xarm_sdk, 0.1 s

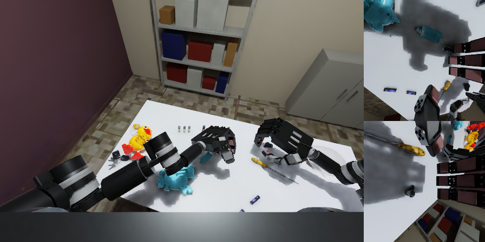R 493 -375 81, -17 93 -32, 99 16 -5, 37, tips -22 93 159, -33 127 156, -38 150 134, -35 168 107. L 443 -211 79, -22 -97 -8, -64 8 77, 76, tips -27 -96 160, -10 -176 184, -16 -199 159, -8 -213 126. Base. Camera 111 2 738, 64 0 -77, 0 -100 0
right.set_servo_cartesian([492.6, -374.6, 81.4, -170.9, -71.1, 90.8])
right.set_gripper_position(265)
right.move_thumb(-21.6, 93.1, 159.0)
right.move_index(-32.7, 127.5, 156.1)
right.move_middle(-37.6, 150.1, 133.7)
right.move_ring(-35.2, 168.4, 107.0)
left.set_servo_cartesian([442.6, -211.2, 79.1, 96.2, -39.6, -16.5])
left.set_gripper_position(531)
left.move_thumb(-27.3, -96.2, 159.5)
left.move_index(-9.9, -176.3, 184.2)
left.move_middle(-16.1, -198.7, 159.3)
left.move_ring(-8.1, -212.6, 125.7)
base.move(0.0, 0.0, 0.0)

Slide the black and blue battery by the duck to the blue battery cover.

right.set_servo_cartesian([492.7, -374.6, 81.4, -171.0, -71.0, 90.9])
right.set_gripper_position(263)
right.move_thumb(-21.6, 93.1, 158.9)
right.move_index(-32.9, 126.9, 155.6)
right.move_middle(-37.7, 149.9, 133.5)
right.move_ring(-35.2, 168.2, 106.8)
left.set_servo_cartesian([442.5, -211.0, 79.1, 96.2, -39.6, -16.6])
left.set_gripper_position(527)
left.move_thumb(-27.6, -96.1, 159.4)
left.move_index(-10.1, -176.1, 184.1)
left.move_middle(-15.6, -199.1, 159.5)
left.move_ring(-8.0, -212.5, 125.5)
